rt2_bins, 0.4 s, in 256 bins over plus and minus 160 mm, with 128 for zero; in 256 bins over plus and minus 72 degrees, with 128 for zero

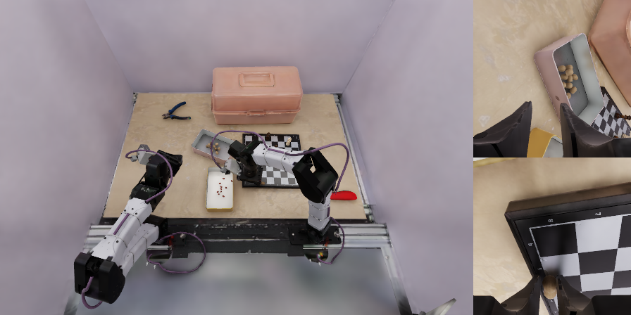R 222 -86 32, -1 -1 -100, 98 -19 -1, 14. L 279 247 138, 87 5 -49, 43 -57 70, 28. Camera -161 12 962, 48 -1 -88, -1 -100 1

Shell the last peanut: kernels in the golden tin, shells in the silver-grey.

0 128 128 151 128 128 128 223 119 101 130 116 122 129 174
